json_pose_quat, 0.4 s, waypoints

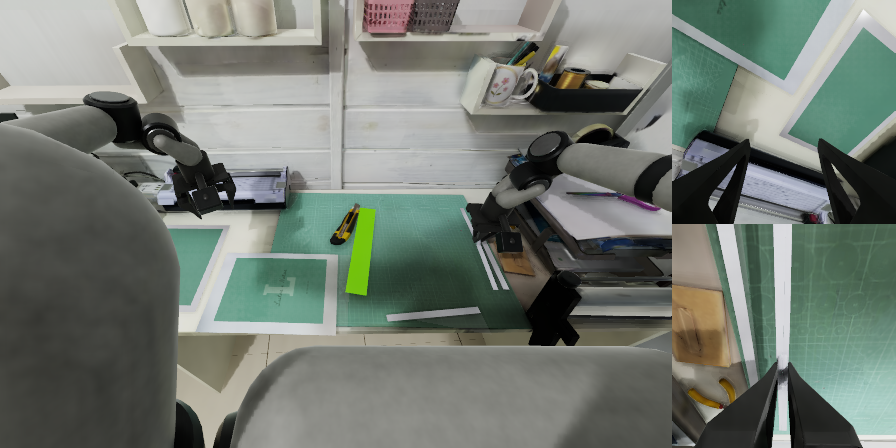R 493 -304 53, 2 -1 -100, 5 100 0, 9. L 496 338 150, -1 -1 -100, -49 87 -1, 67. Base. Camera 63 61 547, 70 0 -72, 0 -100 0
{"right": {"position": [0.493, -0.304, 0.053], "rotation": [0.010, 0.026, 1.000, -0.003], "gripper": 0.009}, "left": {"position": [0.496, 0.338, 0.150], "rotation": [0.004, 0.253, -0.968, 0.004], "gripper": 0.067}, "base": [0.000, 0.000, 0.000]}

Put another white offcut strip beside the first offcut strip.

{"right": {"position": [0.484, -0.339, 0.019], "rotation": [-0.001, 0.029, 1.000, -0.007], "gripper": 0.000}, "left": {"position": [0.495, 0.338, 0.150], "rotation": [0.005, 0.252, -0.968, 0.004], "gripper": 0.068}}
